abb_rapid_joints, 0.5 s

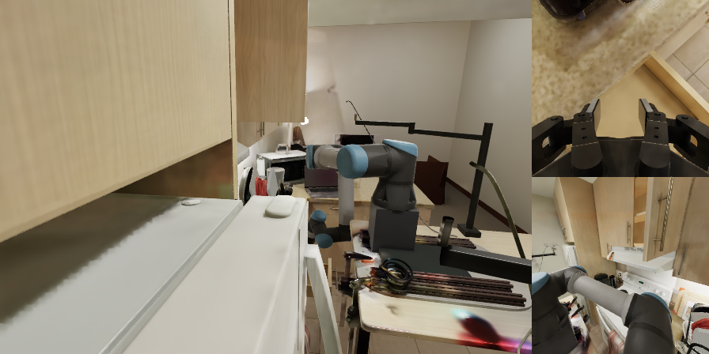R joints -249 9 91 -212 -78 -25, 362 -437 21, 32 -27 -91, -67 -75 -1, 39. Camera 254 1135 883, 19 -95 -26, -98 -19 0
MoveAbsJ [-249.1,9.0,90.9,-212.1,-78.1,-24.8], vmax, fine, tool0;
g_MoveTo 38.9;

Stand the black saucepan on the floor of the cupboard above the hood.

MoveAbsJ [-218.0,0.8,98.9,-223.6,-108.0,23.3], vmax, fine, tool0;
g_MoveTo 77.8;
